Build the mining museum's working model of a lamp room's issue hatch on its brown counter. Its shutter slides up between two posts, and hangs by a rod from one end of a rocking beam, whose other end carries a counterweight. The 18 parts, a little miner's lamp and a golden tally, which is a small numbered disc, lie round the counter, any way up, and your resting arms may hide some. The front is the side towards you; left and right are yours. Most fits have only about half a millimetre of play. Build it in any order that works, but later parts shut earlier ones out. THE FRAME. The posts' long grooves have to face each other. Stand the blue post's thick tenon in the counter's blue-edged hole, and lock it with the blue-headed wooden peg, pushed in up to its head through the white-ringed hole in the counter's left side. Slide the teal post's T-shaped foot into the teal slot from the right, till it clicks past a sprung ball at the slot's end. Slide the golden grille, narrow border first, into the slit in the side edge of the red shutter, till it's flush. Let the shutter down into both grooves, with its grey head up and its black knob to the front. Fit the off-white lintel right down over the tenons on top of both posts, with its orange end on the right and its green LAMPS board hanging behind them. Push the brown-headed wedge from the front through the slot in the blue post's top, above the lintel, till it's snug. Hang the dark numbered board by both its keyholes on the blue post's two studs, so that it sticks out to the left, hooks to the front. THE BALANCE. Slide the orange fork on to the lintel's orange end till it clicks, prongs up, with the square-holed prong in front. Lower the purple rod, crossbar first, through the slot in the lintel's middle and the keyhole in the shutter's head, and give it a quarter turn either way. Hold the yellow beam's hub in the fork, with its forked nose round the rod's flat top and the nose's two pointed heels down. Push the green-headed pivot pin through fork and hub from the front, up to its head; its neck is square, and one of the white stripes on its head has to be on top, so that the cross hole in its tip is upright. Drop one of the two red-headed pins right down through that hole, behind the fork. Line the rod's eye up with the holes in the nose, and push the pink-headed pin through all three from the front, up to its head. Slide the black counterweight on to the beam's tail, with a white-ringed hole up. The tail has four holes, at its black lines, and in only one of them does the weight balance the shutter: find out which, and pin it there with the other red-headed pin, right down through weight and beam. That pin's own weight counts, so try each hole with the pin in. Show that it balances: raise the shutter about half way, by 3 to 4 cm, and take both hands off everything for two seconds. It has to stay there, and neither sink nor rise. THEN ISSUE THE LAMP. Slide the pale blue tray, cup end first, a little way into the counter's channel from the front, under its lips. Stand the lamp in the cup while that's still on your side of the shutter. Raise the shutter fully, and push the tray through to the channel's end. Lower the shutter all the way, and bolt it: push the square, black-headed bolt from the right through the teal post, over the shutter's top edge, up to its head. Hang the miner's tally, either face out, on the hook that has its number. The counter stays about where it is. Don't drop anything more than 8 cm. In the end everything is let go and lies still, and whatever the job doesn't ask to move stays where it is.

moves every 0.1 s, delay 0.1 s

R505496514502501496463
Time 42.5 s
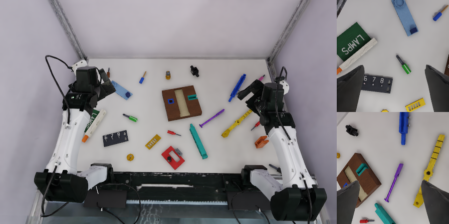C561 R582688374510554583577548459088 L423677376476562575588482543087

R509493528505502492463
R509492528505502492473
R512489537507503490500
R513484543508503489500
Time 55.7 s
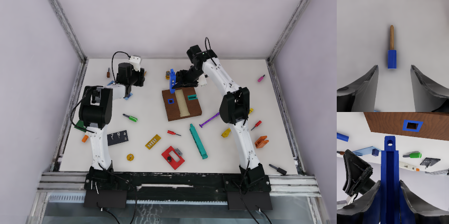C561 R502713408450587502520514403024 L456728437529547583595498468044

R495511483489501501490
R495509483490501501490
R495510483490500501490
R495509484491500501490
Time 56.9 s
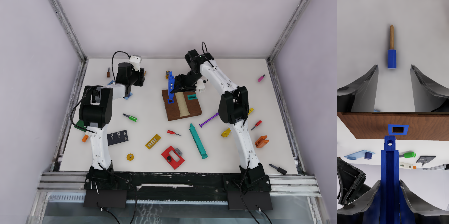C561 R500718404450586494519504402024 L456728437529547583595498468044

R502496499
R502496500
R502496500
R502496500
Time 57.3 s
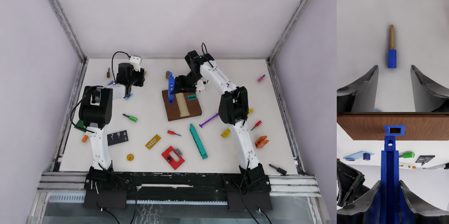C561 R500718403450586493519503402024 L456728437529547583595498468044

R501496501
R501496501
R500494501
R500495501
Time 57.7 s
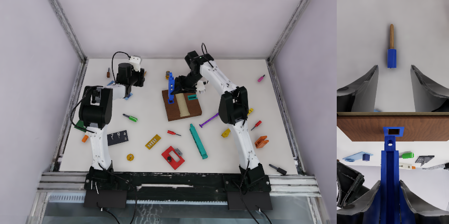C561 R500718403450586492519502402024 L456729437529548583595498468044

R500495501
R500495501
R500496501
hold
hold
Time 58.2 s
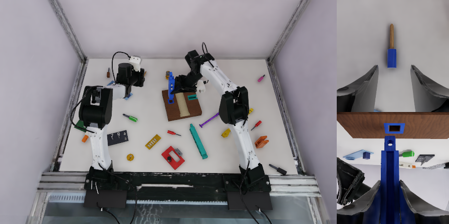C561 R500717403450586493519503402024 L456729437529548583595498468044

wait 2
R500503499
R499506498499500499490
R499506497
R499508498
R499511497
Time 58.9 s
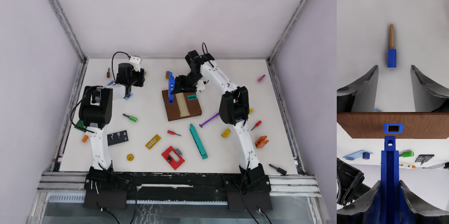C561 R501717402450586493519503402024 L456729437529548583595498468044

R499510497
R498506499
R497502502
R497501502
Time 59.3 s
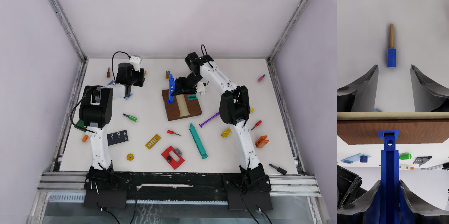C561 R501720401450586491519501402024 L456729437529548583595498468044

R497501501
R498502501
R499502500
hold
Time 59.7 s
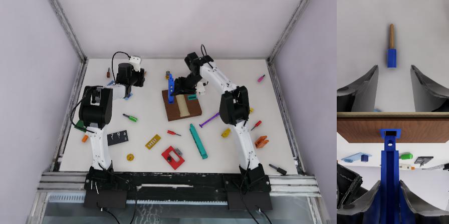C561 R500720401450586492519502402024 L456729437529548583595498468044

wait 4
R500501500
R500502500
R500503500
R500504500
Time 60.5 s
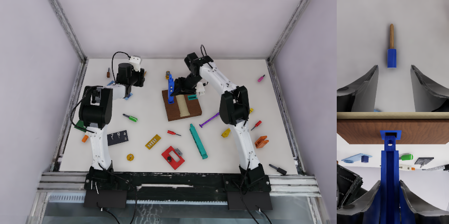C561 R500720401450586492519502402024 L456729437529548583595498468044

R500504500
R500503500499500500490
hold
hold
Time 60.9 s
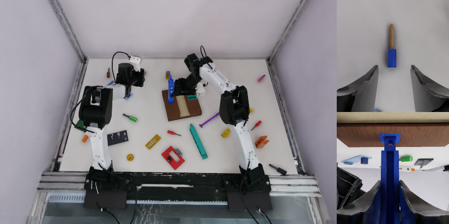C561 R500721401450586492519502402024 L456729437529548583595498468044

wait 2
R500502501
R500503501
R500505501
R500506501
R501508502
R502509503500501500490
R502512503
R501515502
R500512501
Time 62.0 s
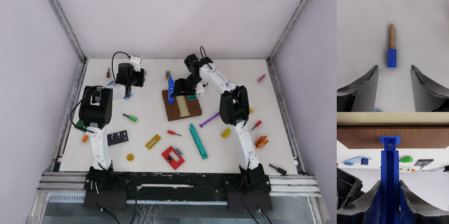C561 R500723401450586492519502402024 L456729437529548583595498468044

R500512502
R500513501
R500512501
R501513501
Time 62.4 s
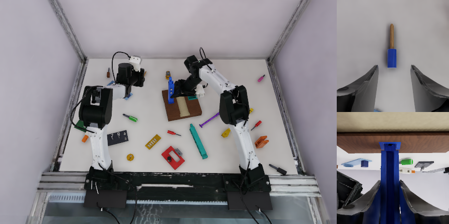C561 R500725401450586492519502402024 L456729437529548583595498468044

R501512500499500499490
R501512500
R501510500
R501510500
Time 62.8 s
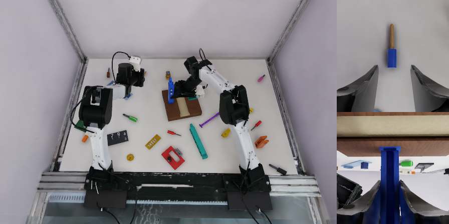C561 R500726401450587492519502402024 L456729437529548583595498468044

R501510500
R501510500
R501510500
R501510500
R501509500
R501508500
R501508500
R501507500
R501507499
R501506500
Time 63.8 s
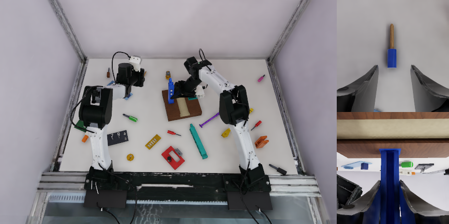C561 R500727401451587492519502402024 L456729437529548583595498468044

R501505499
R501505499
R501505499
R501505499
R500502500499500500523
R500500500500500500523
R500500500500500500522
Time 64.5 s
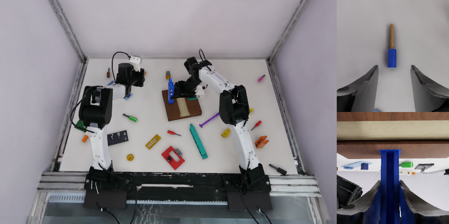C561 R500728401450586492519501402044 L456729437529548583595498468044

R500497499
R500493499
R500493499
R500493499
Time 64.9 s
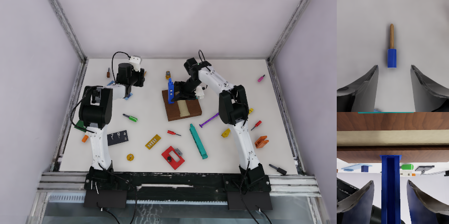C561 R500729402451587492519501402046 L456729437529548583595498468044

R500493499
R500493499
R500493499
R500493499
R500493499
R500493499
R499493500
R499493501
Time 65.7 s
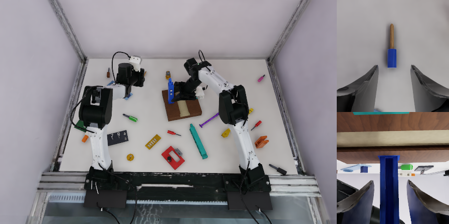C561 R501729401451587491519500402046 L456729437529548583595498468044

R499493501
R499493501
R499493502
R498494502
R499494502
R499494502
R499495501
R499495501
R499495501
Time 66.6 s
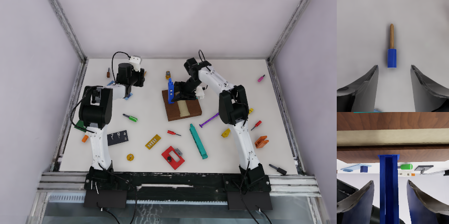C561 R501728401451587491519501402046 L456729437529548583595498468044

R499497501
hold
hold
hold
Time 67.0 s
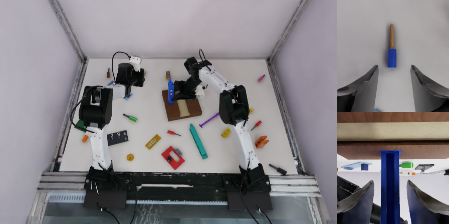C561 R500727401451587492519502402046 L456729437529548583595498468044

hold
L502505504
L503511508
L504517511499500499500
L504522514
L504522515
L505519514499500499500
L505513514
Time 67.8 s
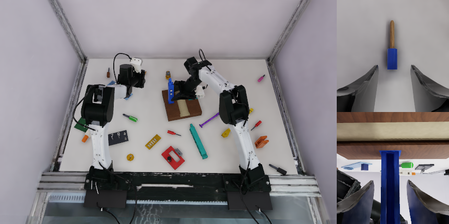C561 R500727401451587492519502402046 L456734438529550582595498468044

L505509515
L505511514
L505511511
L505512511
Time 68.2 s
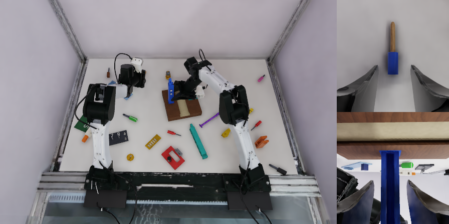C561 R500727401451587492519502402046 L456736440529550582595498468044

L505511511500500499500
L506510512
L506508511
L505508508
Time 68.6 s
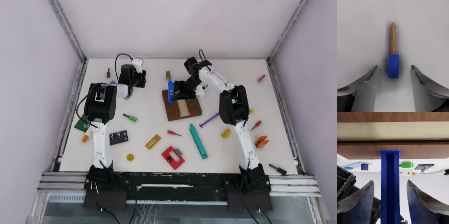C561 R500727401450587492519502402046 L456738442529550582595498468044

L505507507
L505507506
L505507506
L505507506
L505506505
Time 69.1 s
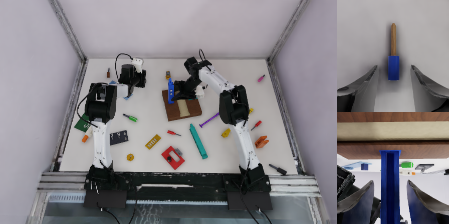C561 R500727401450586492519502402046 L457739442529550582595497468044

L504503503
L504499502
L503498501
L503499501
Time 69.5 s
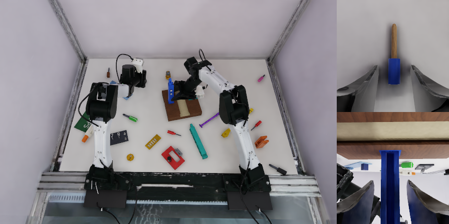C561 R500727401450586492519502402046 L457740443529550582595497469044

L503500500
hold
hold
hold
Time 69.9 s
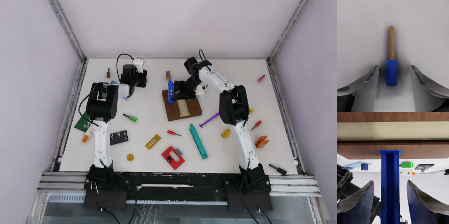C561 R500727401450586492519502402046 L458740443529550582595497468044

hold
hold
L499500500500500500460
L500499500500500500460
L500499500500500500472
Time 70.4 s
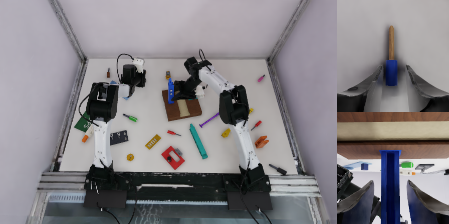C561 R500727401450586492519502402046 L458740443529550582595497468023

L500499500500500500485
L500499500500500500485
L500499500500500500485
R510499498500497499500 L502494496498502501490
R520498497500494498500 L504490493496505501490
R535497496501492497500 L506481487496510502490
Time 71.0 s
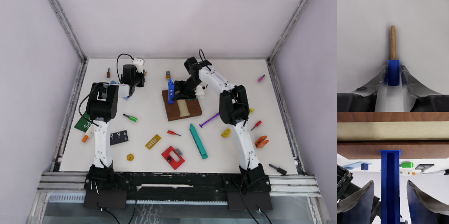C561 R501727401451587492519502402046 L458740443529550581595497468016

R547496496503490496500 L507473481497515502490
R544495497503491496500 L507471480498516502490
R541497484503485494500 L507474471498520502490
R535499472504480492500 L506483463497524502490
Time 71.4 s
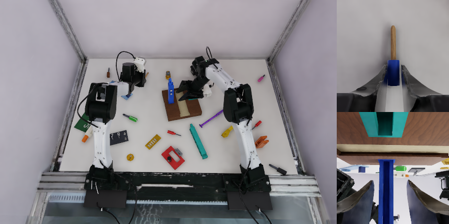C561 R513728402452587490526503403046 L461736440537553576591496458016

R531501461504474491500 L507494452495528501490
R530499457504472490500 L508501445494530500490
R526495458506471491500 L507501441495531499490
R525493457506470492500 L508497440496531498490
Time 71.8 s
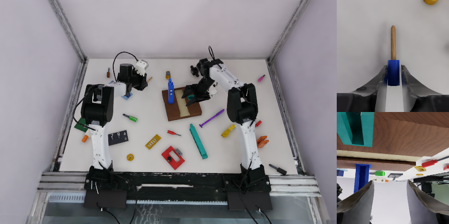C561 R520728392461590483546503411046 L464737428553557562579494439016

R524491457506470493500 L509492439499532496490
R522490458506469493500 L510489439500533495490
R522490458506469493500 L508490439502533495490
R523490458505469493500 L507493439502533495490
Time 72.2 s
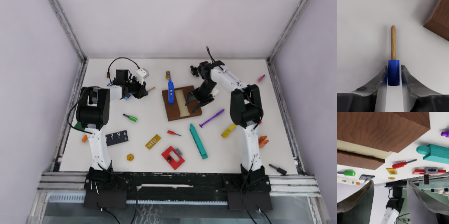C561 R524726381469593480567506426046 L466736415569557545560491420016

R524490459505469494500 L505496442504532496490
R525490460504469494500 L505498444506531496490
R527490460504469494500 L504498455507527496490
R527490461504469494500 L504498463507523496490
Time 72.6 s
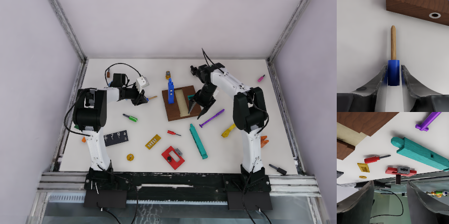C561 R528723370477595477584508447046 L467738403579555528537495407016

R528491461503469494500 L513496472506519496490
R529491463503469494500 L521496475503516496490
R530492464503469494500 L518496478501512496490
R531492465502470494500 L515496479499509496490
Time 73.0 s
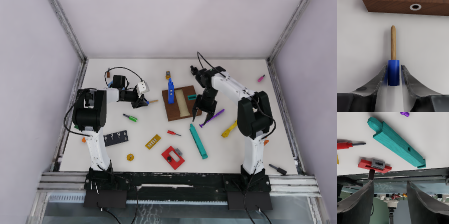C561 R532720360484596477594508468046 L468738401581553523527501404016

R526494474501476494500 L510496481497507495490
R524495477501478494500 L506496482497505495490
R523497480500480494500 L505496483496505495490
R523498478499481494500 L505496483496505496490
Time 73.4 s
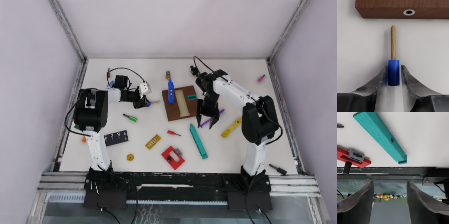C561 R537718352491597477599507491046 L471738400582553521523502403016

R520497482499484495500 L504497484497504496490
R519496484500487495500 L503497488498503497490
R517497486499489495500 L501497492
R516497486499490495500 L500494498
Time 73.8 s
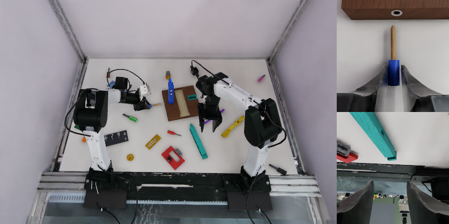C561 R540717348494597477600507501046 L472738395585551515520497402016

R515498487499491495500 L500494501
R515498486499491495500 L499497502
R515498486499491495500
R514498489499493495500 L499503501
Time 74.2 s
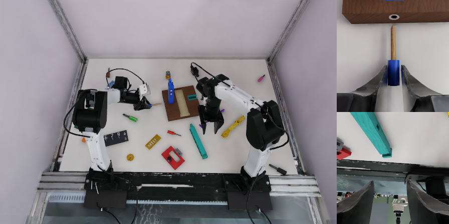C561 R541717346495597477600506506046 L472736396585550516519499402016

R512498492499494495500 L499503501
R511499494498496495500 L499503501
R511500494498496495500 L499502501
R510500494498496495500 L499502501
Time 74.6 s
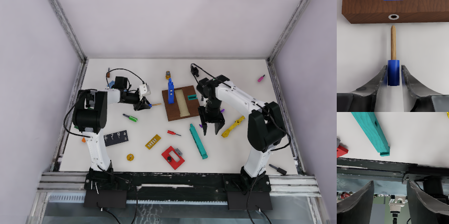C561 R542716345496597477599506509046 L472736395585550516519499402017

R510500494498496495500 L499502501
R509500494498497495500 L499502501
R507500496498498497500 L499502502
R504500498 L499502501
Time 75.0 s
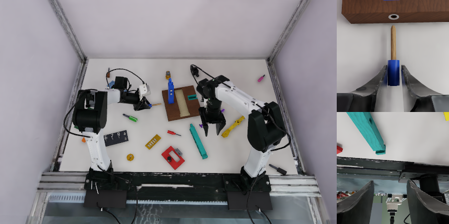C561 R544716344500597476599503511046 L472736396585550516519499402017

R502500499 L499502501
L499502501
L499502500
L499502500
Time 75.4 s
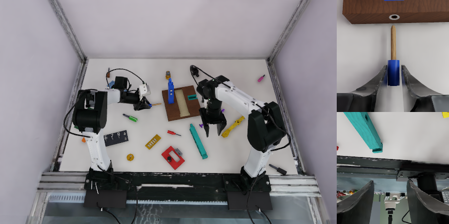C561 R544716343501597475599502512046 L472736396585550516519499402017

L499502500
L499502501
L499502500
L499502500
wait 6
L503501500
L506501500
L506501500
L508502500498500499490
L511502499
L511503498
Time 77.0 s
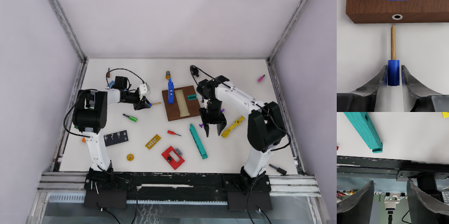C561 R544716343501597475599502512046 L472736397585550517520500402017

L511501498
L509500498
L507500498
L506500498
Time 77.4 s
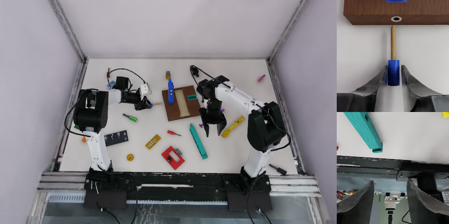C561 R544716343501597475599502512046 L473737397585550517520498402017

L506500498
L506500498
L504500499
hold
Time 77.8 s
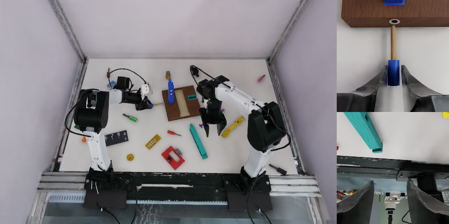C561 R544716343501597475599502512046 L474737396585550516519498402017

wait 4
L501499501
L503499502
L504499502
L504499502
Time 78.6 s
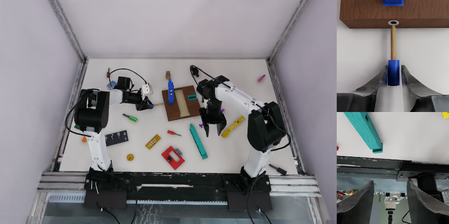C561 R544716343501597475599502512046 L475737396585550516520497402017

L505499501
L504499501
L503499501
L502499501
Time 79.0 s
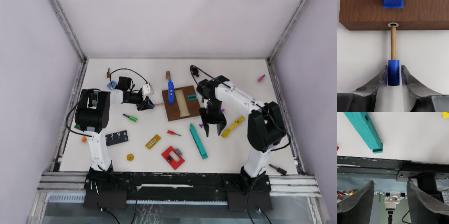C561 R544716343501597475599502512046 L476737396585550516520497402017

L502499501
L502499501
hold
hold
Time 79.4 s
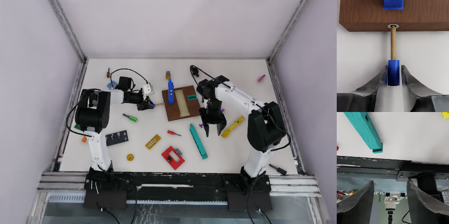C561 R544716343501597475599502512046 L476737396585550516519498402017

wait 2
L501499501
L502500501
L504499502
L505499502
L507499502
L508499503
